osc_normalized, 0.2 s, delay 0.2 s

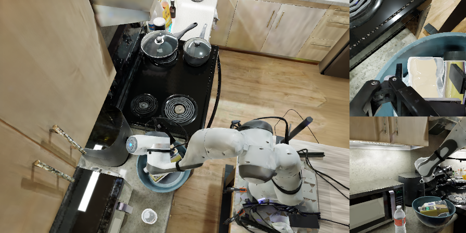R 542 -96 107, -37 -38 -85, -74 68 2, 66. Camera 425 314 1290, 9 -44 -89, -98 -19 -1

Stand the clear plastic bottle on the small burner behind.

[0.000, -0.001, 0.002, 0.000, -0.005, 0.005, -0.50]
